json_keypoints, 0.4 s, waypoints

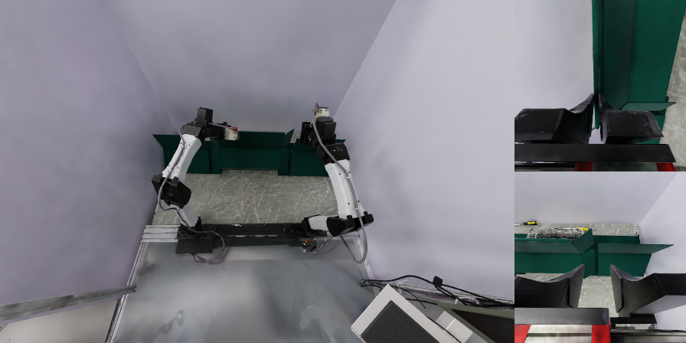R 362 -258 392, 90 -2 -43, -1 -100 1, 50. L 457 138 319, 55 -59 -59, -72 3 -69, 9. Camera -173 5 965, 51 -3 -86, -2 -100 3
{"right": {"points": [253.8, -255.7, 443.3, 362.4, -222.8, 391.1, 361.6, -292.5, 392.1]}, "left": {"points": [391.4, 209.7, 390.1, 446.4, 138.7, 309.2, 467.3, 138.0, 329.2]}}

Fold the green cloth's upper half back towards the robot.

{"right": {"points": [253.9, -255.7, 443.5, 362.5, -222.5, 391.2, 361.7, -292.8, 392.2]}, "left": {"points": [324.7, 210.5, 412.1, 383.0, 141.9, 332.1, 397.6, 141.4, 345.7]}}
